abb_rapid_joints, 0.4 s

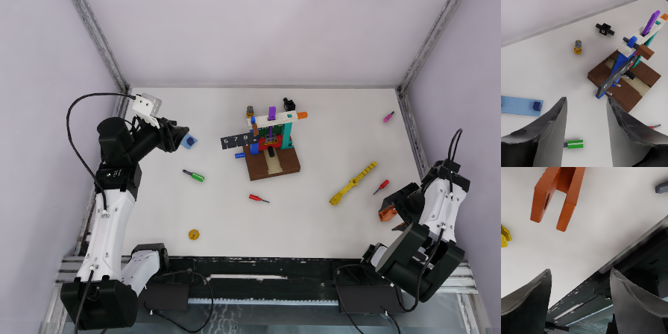R joints -36 67 47 -67 -5 24, 142 -373 111, 10 4 -99, -86 -50 -11, 55. L joints 4 54 50 -7 37 1, 319 232 319, 82 -55 -14, -54 -84 11, 35. Camera -185 27 990, 49 1 -87, 1 -100 -1
T_ROB_R: MoveAbsJ [-36.5,67.3,47.4,-67.1,-5.4,24.1], vmax, fine, tool0;
T_ROB_R: g_MoveTo 55.4;
T_ROB_L: MoveAbsJ [4.1,54.2,50.0,-7.4,37.4,0.9], vmax, fine, tool0;
T_ROB_L: g_MoveTo 35.5;

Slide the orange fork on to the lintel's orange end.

T_ROB_R: MoveAbsJ [-28.4,70.1,50.2,-63.0,8.1,48.3], vmax, fine, tool0;
T_ROB_R: g_MoveTo 54.8;
T_ROB_L: g_MoveTo 35.2;
